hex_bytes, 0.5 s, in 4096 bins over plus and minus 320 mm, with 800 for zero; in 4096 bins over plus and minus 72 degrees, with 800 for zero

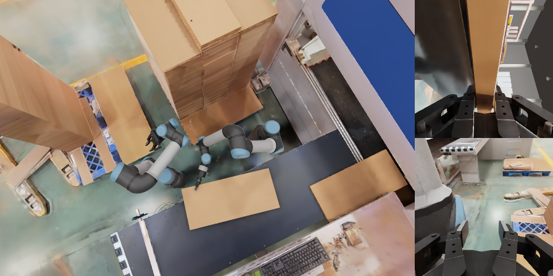R -438 1703 284, -71 48 -52, -56 5 82, 44. L -93 1929 -24, -34 0 -94, 0 -100 0, 18. Camera 1941, 0 98 20, 100 0 0

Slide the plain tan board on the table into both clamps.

7FC8DDB33A6A8E16C679A800800800800800800FF6
